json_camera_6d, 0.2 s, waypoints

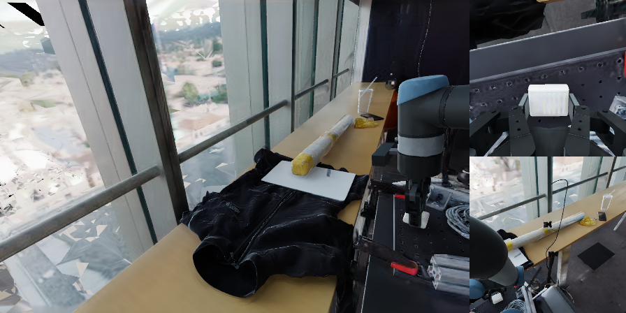R 424 132 532, 21 93 29, 69 -35 63, 47. Camera 474, -8 -91 -41
{"arm": {"position": [0.424, 0.132, 0.532], "rotation": [-0.692, -0.071, 0.719, 0.692, -0.350, 0.631], "gripper": 0.047}}

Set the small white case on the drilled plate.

{"arm": {"position": [0.424, 0.136, 0.534], "rotation": [-0.692, -0.070, 0.719, 0.692, -0.350, 0.632], "gripper": 0.013}}
